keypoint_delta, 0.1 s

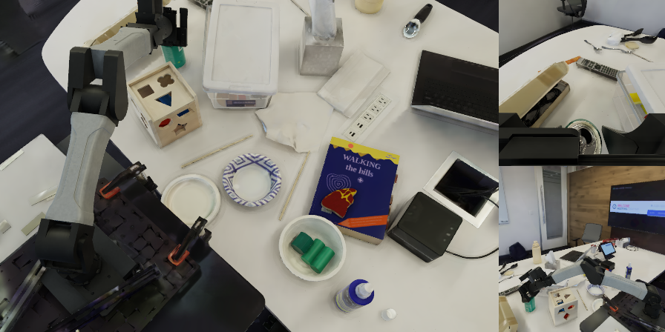R -225 838 844, 11 57 81, 99 0 -13, 74. Camera 932, 0 89 45, 100 0 0

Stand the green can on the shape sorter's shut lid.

R501505493502510492493511493
